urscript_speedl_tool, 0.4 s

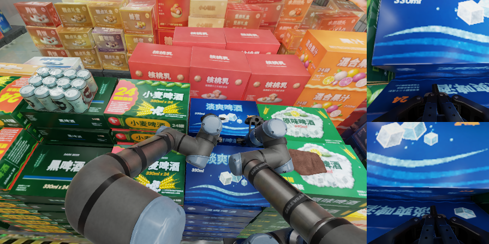R 329 774 554, -4 91 41, 100 6 -3, 0. L 150 777 564, 11 91 40, 99 -8 -10, 0. Camera 1857, 2 74 67, 100 -2 0

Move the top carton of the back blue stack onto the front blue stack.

speedl(in_tool([-0.003, 0.000, 0.003, 0.02, -0.22, 0.02]), a=5) # right
rq_move(254) # right
speedl(in_tool([0.003, 0.000, 0.000, 0.01, -0.21, -0.01]), a=5) # left
rq_move(255) # left
